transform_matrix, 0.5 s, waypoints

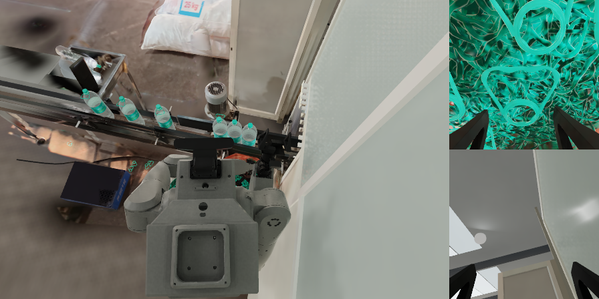R 291 -278 705, 30 -17 94, -6 -99 -16, 89. L 353 -220 39, 4 -3 -100, 70 71 1, 60. Camera -189 -46 1488, 47 -2 -89, -2 -100 1
right matrix: -0.953 -0.060 0.297 0.291 0.010 -0.986 -0.168 -0.278 0.302 -0.157 0.940 0.705; gripper: 0.089
left matrix: -0.714 0.699 0.037 0.353 0.699 0.715 -0.029 -0.220 -0.047 0.005 -0.999 0.039; gripper: 0.060

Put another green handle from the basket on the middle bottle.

right matrix: -0.952 -0.060 0.301 0.293 0.010 -0.986 -0.165 -0.277 0.306 -0.154 0.939 0.703
left matrix: -0.715 0.698 0.031 0.350 0.698 0.716 -0.031 -0.219 -0.044 0.000 -0.999 0.038; gripper: 0.000
